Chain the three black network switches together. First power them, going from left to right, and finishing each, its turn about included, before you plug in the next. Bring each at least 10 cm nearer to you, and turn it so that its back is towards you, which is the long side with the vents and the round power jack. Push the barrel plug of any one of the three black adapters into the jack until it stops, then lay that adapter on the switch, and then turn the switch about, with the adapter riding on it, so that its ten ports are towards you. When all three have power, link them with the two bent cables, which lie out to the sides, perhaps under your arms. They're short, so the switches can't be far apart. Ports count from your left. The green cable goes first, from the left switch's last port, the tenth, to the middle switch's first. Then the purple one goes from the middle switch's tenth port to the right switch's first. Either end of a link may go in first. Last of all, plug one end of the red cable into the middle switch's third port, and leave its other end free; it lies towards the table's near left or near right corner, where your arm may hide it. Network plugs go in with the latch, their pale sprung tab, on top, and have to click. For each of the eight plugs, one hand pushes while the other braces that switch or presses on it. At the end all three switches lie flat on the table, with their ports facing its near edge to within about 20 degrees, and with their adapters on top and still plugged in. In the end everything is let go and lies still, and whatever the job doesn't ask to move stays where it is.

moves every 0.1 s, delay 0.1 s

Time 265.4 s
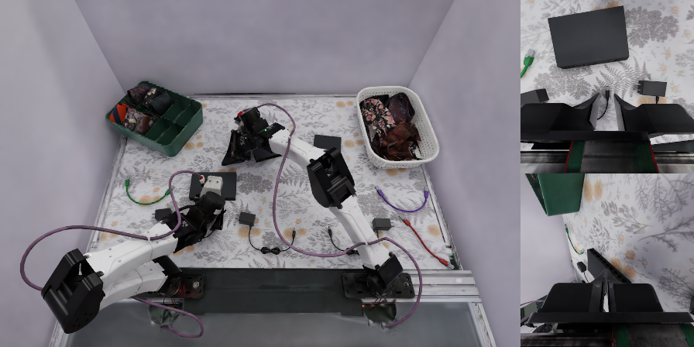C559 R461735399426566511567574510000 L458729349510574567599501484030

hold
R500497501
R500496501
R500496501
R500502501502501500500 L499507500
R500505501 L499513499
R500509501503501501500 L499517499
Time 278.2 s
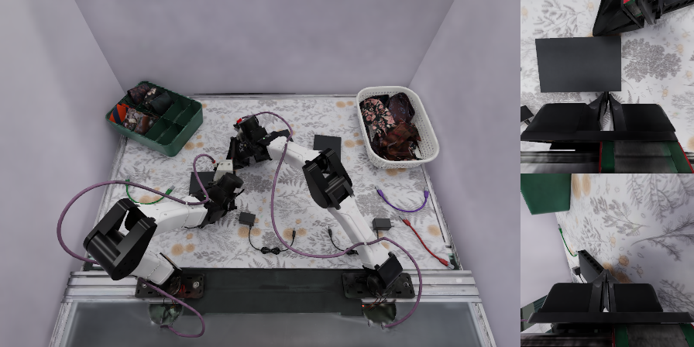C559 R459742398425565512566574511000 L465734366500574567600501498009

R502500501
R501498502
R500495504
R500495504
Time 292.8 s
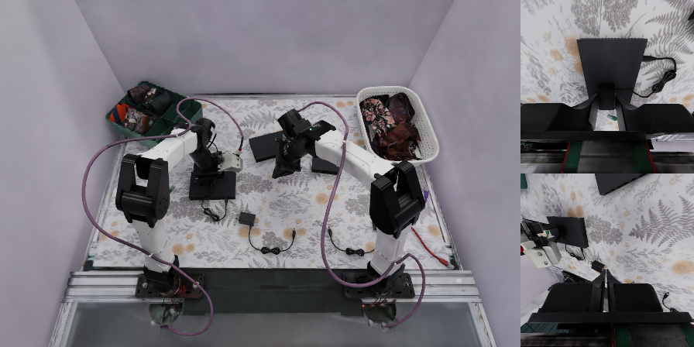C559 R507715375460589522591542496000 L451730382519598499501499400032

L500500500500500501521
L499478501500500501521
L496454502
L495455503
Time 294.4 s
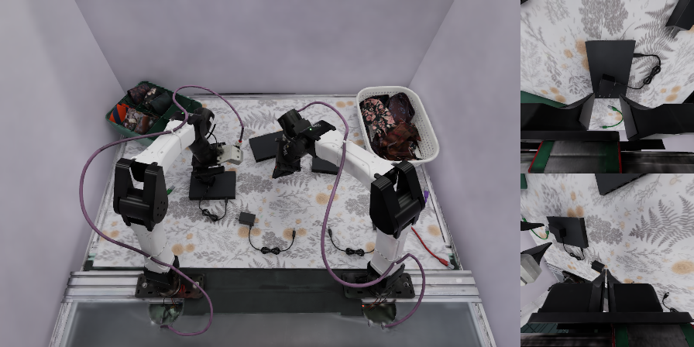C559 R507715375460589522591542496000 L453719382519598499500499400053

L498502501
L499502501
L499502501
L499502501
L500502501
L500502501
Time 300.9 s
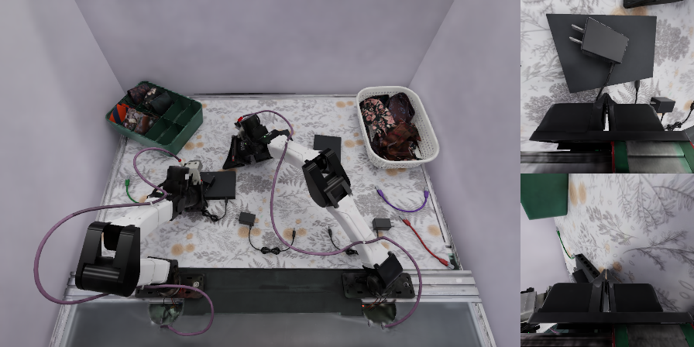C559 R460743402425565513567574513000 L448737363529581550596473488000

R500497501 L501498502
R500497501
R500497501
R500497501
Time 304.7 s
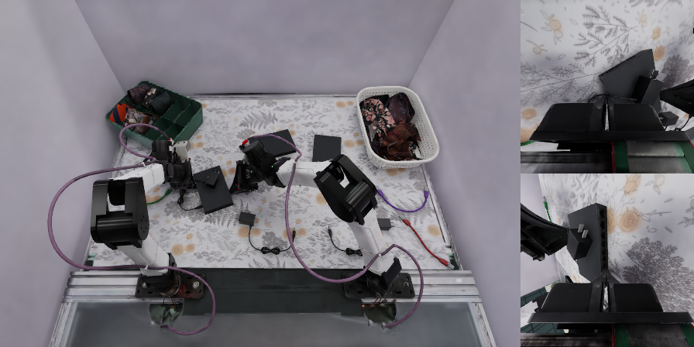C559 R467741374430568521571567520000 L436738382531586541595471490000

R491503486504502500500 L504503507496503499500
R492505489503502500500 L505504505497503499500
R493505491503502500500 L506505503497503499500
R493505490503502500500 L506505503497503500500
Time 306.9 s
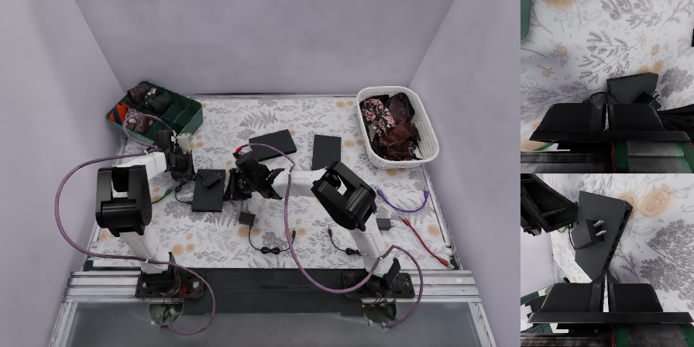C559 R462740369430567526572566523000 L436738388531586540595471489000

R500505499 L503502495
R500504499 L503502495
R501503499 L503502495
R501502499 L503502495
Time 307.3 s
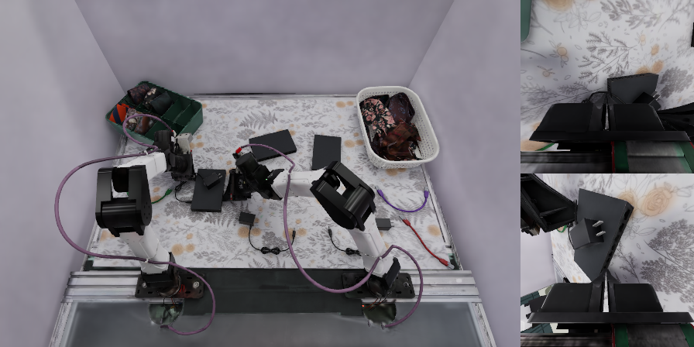C559 R462741369430566526571566523000 L436738388531586540595471488000

L503502495
L503502495
L503502495
L503502495
R503501505506502493500 L499499492494504500500
R506501510511504487500 L495496488489507501500
R501501512513504487500 L501495486487508499500
R495499514512503490500 L507494488488508498500
R493498510510503494500 L511496493490506496500
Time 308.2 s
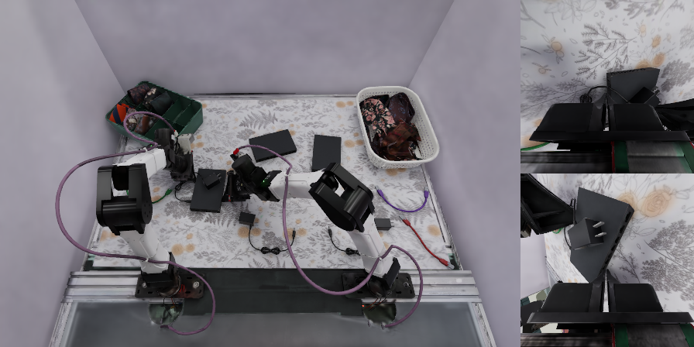C559 R462742370435569532576559527000 L436737386532589532595472485000

R490496507508503497500 L515496496491504495500
R489498501508504495500 L517498502488503495500
R488500495508505494500 L519499505486503495500
R485500492509505493500 L520500504483503495500
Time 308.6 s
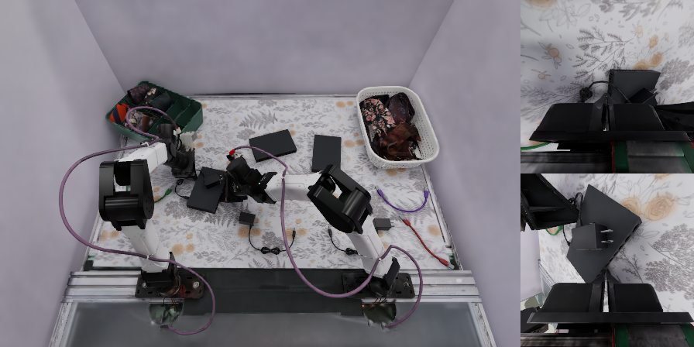C559 R459742369439569538579554529000 L438736389533591526594471482000

R484500492509506492500 L520501501482502495500
R485500496509507491500 L518500497482501496500
R487501501509509490500 L517500496483500497500
R490501506509510489500 L516499494484499498500
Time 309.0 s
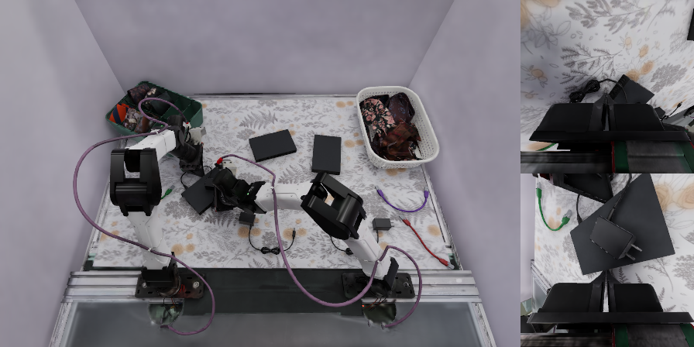C559 R452741364442569543581548533000 L444737392536592514592466482000

R491501509509510488500 L515499494484499499500
R493502512509510487500 L514499493485498500500
R494503514509510487500 L513500493486498501500
R496503515509510486500 L514500490487498501500
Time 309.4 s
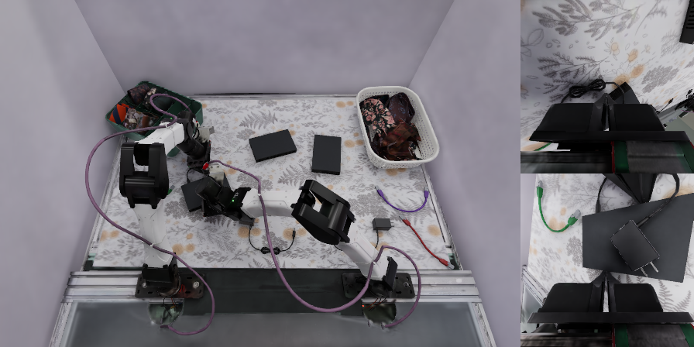C559 R444741362447568550585541534000 L450738392538593504592464483000

R498504515509509485500 L514500489488498502500
R499504517509509484500 L514499487489497502500
R502504518509508484500 L513498487491497502500
R509502516507507486500 L506498492493497502500
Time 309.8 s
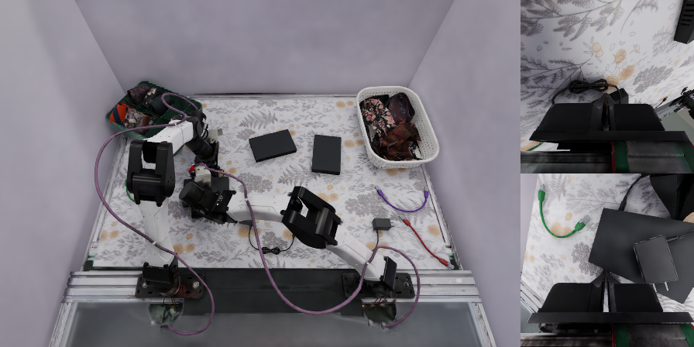C559 R437740363453568557588533533000 L457738390537593497591463484000

R516500513504506488500 L499499498496496502500
R519499506502504490500 L494499507499496501500
R517498501501503491500 L492499514501496501500
R515497499500502492500 L493499518502497501500
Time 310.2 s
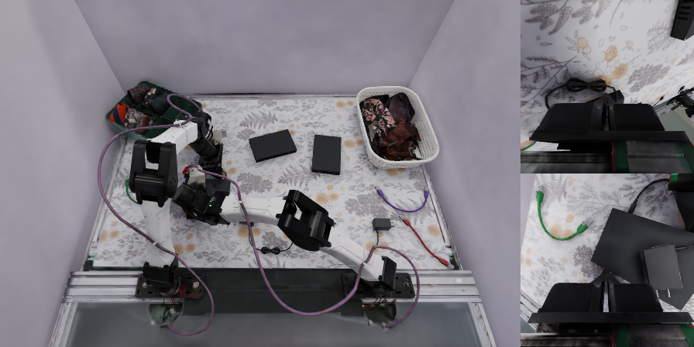C559 R436740363456568559590530533000 L459738388538593495591462485000

R516497499500502492500 L493499520503497501500
R515497496500502493500 L492499520503496501500
R515497496499502493500 L491499516502496502500
R515496499500502493500 L490500513501497502500
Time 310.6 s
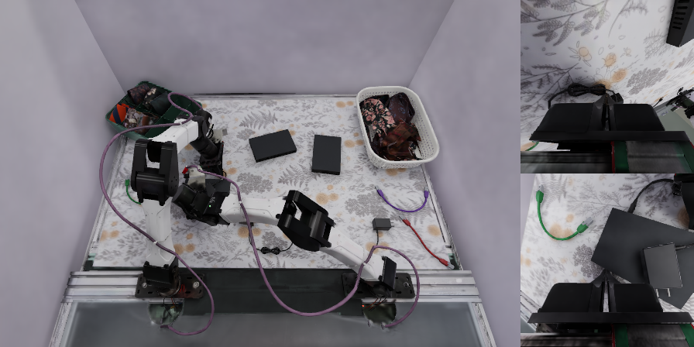C559 R436740363456568559590530533000 L460738391538592496591462485000

R515496502500502494500 L488501509500497503500
R515496505500502494500 L487502505500497503500
R515496504500502494500 L487502505500497503500
R515496504500502494500 L487501505500497503500
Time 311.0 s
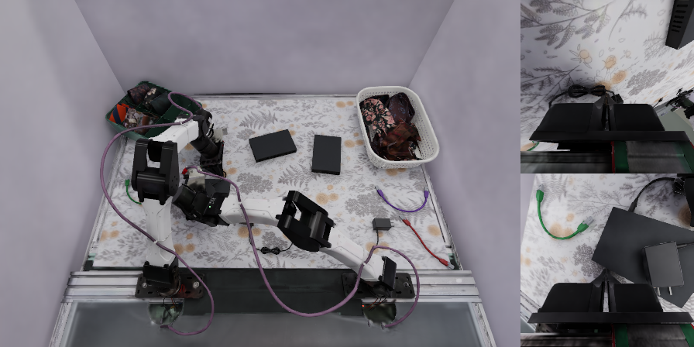C559 R436740363456568559590529533000 L460738391538592496591462485000

R514496504500502494500 L487502505500497503500
R514496504500502494500 L487502505500497503500
R514496504500502494500 L487501505500497503500
R514496504500502494500 L487501505500497503500
R514496503500502494500 L489501504500497503500
R513496502500502495500 L489501504500498503500
R510496501500501496500 L491501504500498502500
R505496501 L494501504
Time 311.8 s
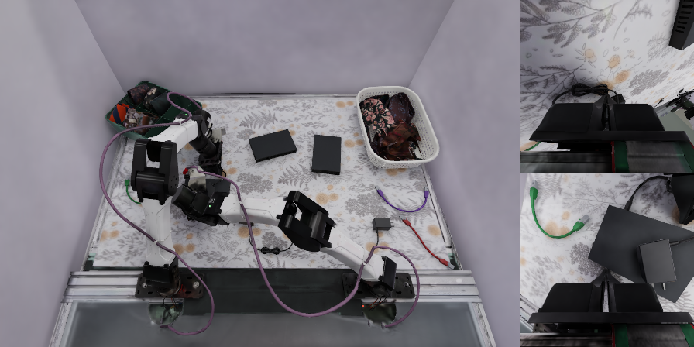C559 R439740362460570559592525531000 L457739391536593497592463487000

R502496501 L498500503
R499496502 L501499503
R497496502 L502498502
R497496502 L502499502
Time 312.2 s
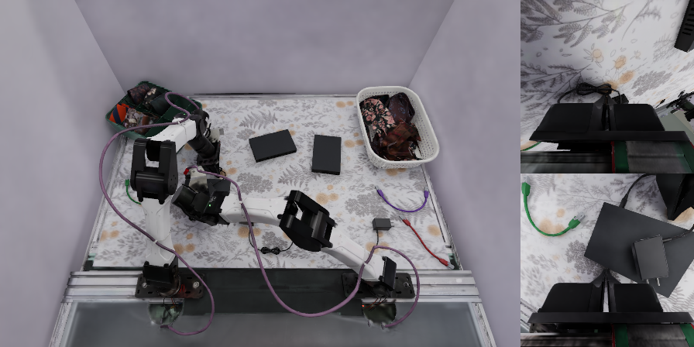C559 R440741362462571559592523531000 L457739392536593497593464487000

R497496502 L502499501
R497496502
R497496502
R497496502
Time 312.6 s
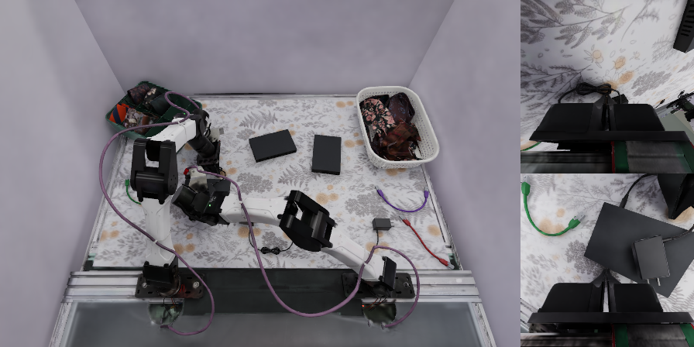C559 R441741362462571559592523531000 L457739392536593497593464487000

R497496502
R497496502
R497496501
R497496501
R497497500
R497498500
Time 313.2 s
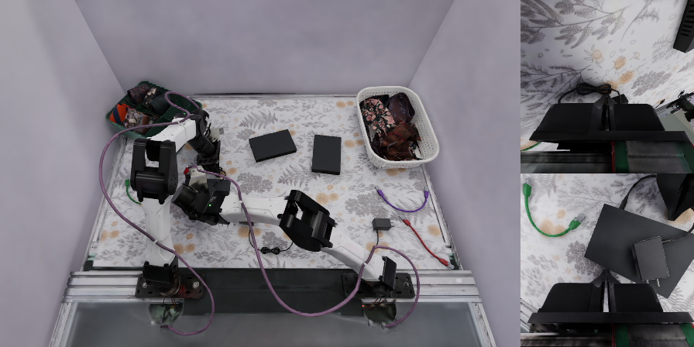C559 R440740363461570560592524532000 L457739392536593497593464487000

R498499500
hold
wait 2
L498495503500500500540
L496491506500500500540
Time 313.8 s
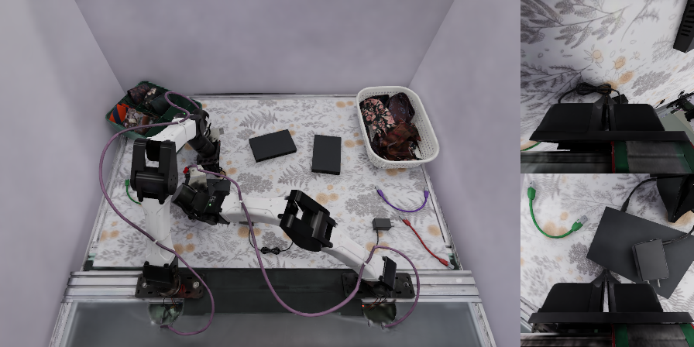C559 R440739363461570560592525532000 L457739392536593497593464487006

L494481510500500500540
L490476510499500501515
R503497496 L485470502499500502511
R505493493 L482465493499499503505
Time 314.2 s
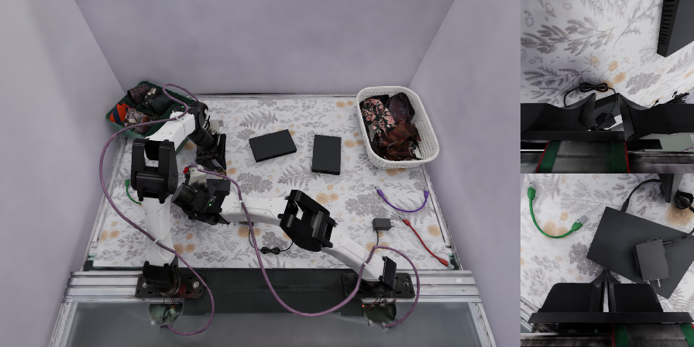C559 R440739363461570560592525532000 L457731398537593501592464487052

R508488488 L473468481502497505500
R510485484 L467465475507496506500
R511486482 L462460474513495507500
R511481484 L474462493519493509500
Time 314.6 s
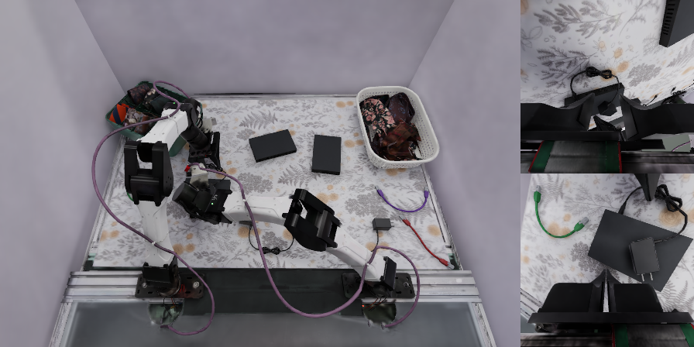C559 R442734362460569560591526532000 L450724390534594501594466492052

R511478484 L490469514523491511500
R521481488497502498500 L509484531522491510500
R534485493495503498500 L521494538519491509500
R544490496493504498500 L528498541517491508500
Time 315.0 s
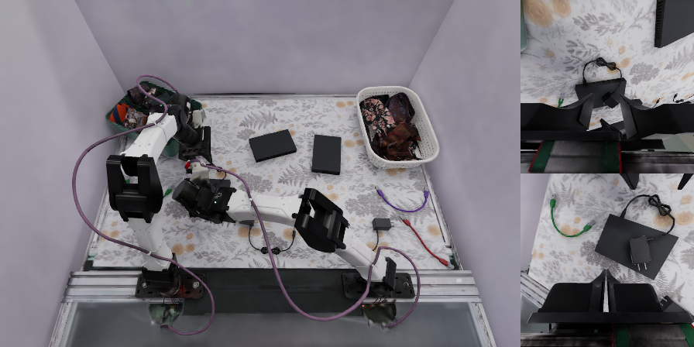C559 R445725359458568560591528532000 L449716394526594521597475492052

R535498496493503498500 L520498534513492506500
R536503500491503499500 L519499538514491505500
R539510499489503499500 L520500541514491505500
R547516497487503498500 L525500546516490506500
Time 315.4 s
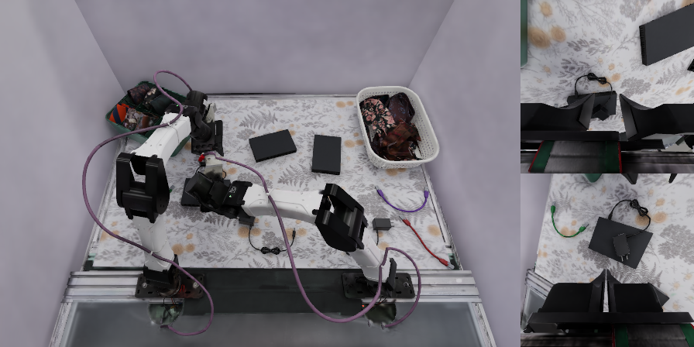C559 R456721359460570559592530527000 L456716401520593532598480495052

R535511497489502500500 L523498539514493504500
R532505497489502502500 L524498539515492504500
R533506496489502503500 L522499540516491504500
R541510495487502502500 L526499546518490505500
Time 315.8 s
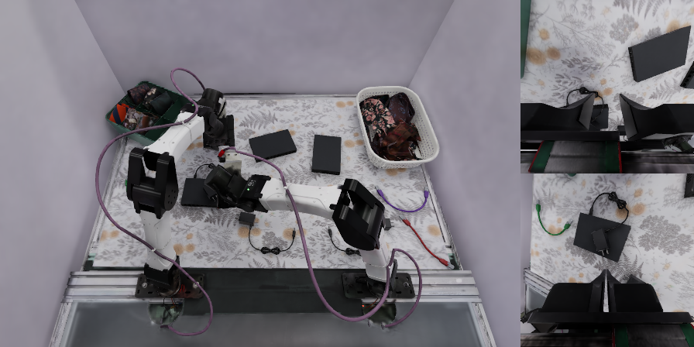C559 R468721360461574555592532522000 L464718410516590541599483498052

R532509497489502502500 L523499539515492504500
R531506498490502503500 L525500539515492504500
R532508496489502503500 L524499540516492503500
R540512494487502502500 L527499546519491504500
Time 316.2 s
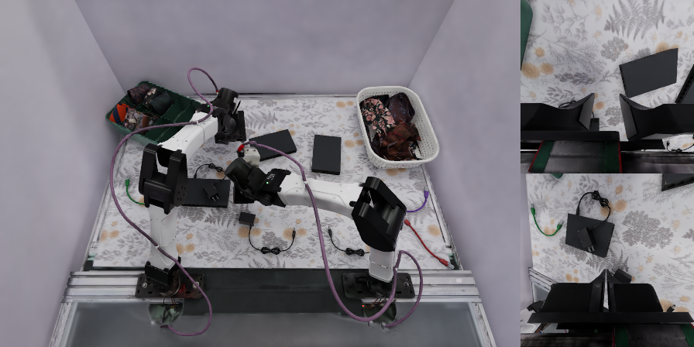C559 R479720361461577551592536516000 L472720418511586550599487501052

R532510496489502501500 L522498537516492503500
R532509497489502501500 L524499537517492503500
R534511494488501501500 L524497539517491503500
R544515492486501500500 L528496546520491503500
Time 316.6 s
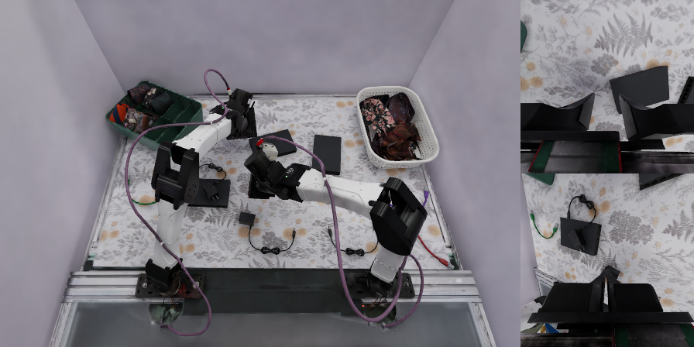C559 R489718363460578548591540510000 L480723426507580559599489503052

R536514493487501499500 L523496538517492502500
R536512492487501499500 L524498535517492502500
R536514490486499499500 L524498536517491502500
R545518488485500498500 L528495544520491502500
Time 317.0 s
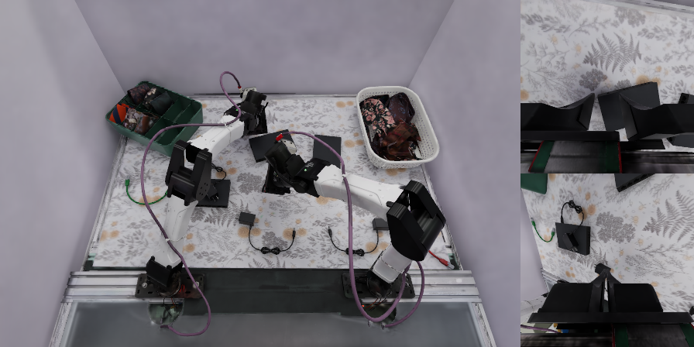C559 R500717365459580545590544502000 L489725435503573568599491506052

R538517489486499497500 L523495535517492502500
R537515489486499497500 L518500527514493502500
R537514487486498498500 L512502522513493501500
R542516487484499498500 L511501525513493501500
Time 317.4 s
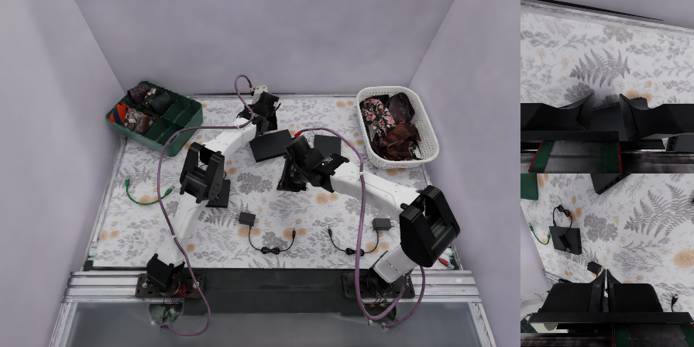C559 R512717366460582541589545495000 L496728442500566575599492508052

R537516487486499498500 L509500521512493500500
R530515486486498498500 L507496516510495500500
R523517483487496498500 L504493510508496500500
R522517482486496498500 L502488509508496500500
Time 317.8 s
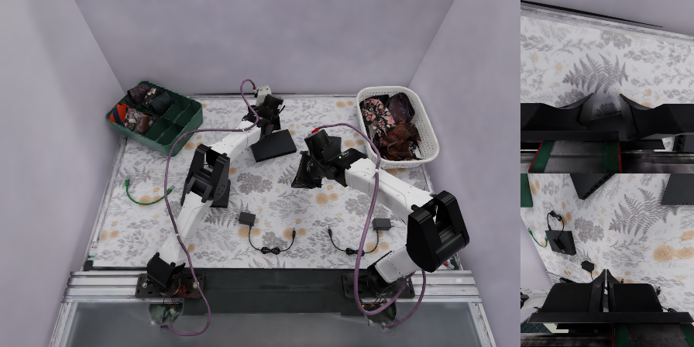C559 R523717367462584538589545489000 L498731445497563578599492510052

R522516484487497498500 L501488508507496500500
R518515484488498499500 L501488508507496500500
R514514484489497499500 L502489507506497500500
R511513484490497499500 L502490506506497499500
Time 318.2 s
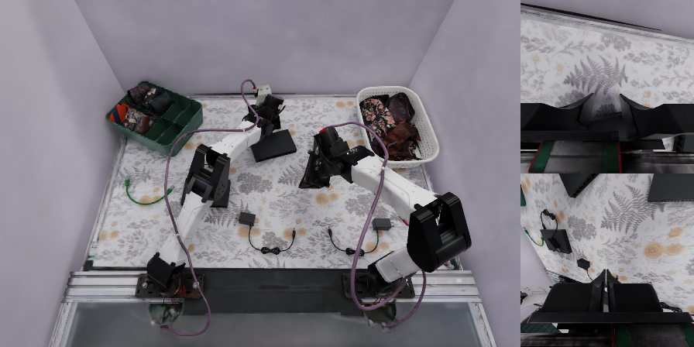C559 R528717367462586535588545486000 L498730446496561579599492511052

R511514484490497499500 L502494504504498499500
R510514485490497499500 L501499502
R510514485490497500500 L499502500
R508514485490497499500 L499503499
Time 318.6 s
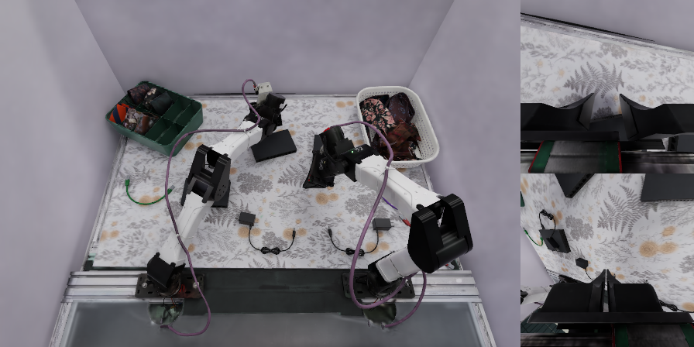C559 R531717367462586533588544485000 L499727447495557582599491513052

R505514485490497499500 L499504499
R502513484491497499500 L499504499
R500513485491497500500 L499503499
R500512486492497500500 L499504499
